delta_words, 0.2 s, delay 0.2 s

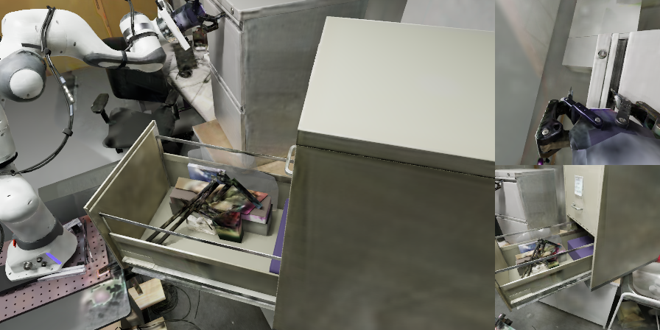R -93 350 1098, 90 -42 8, 42 91 3, 87. Camera 1022, -1 71 70, 100 1 0

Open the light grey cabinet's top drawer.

R right 4 up 2 away 2 tipaway 0 open 1
